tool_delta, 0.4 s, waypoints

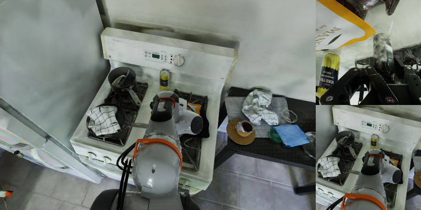R 0 814 493, -43 67 60, -83 -2 -56, 37. Camera 891, 0 84 54, 100 0 0

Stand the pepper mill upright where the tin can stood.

R493494516500497498463
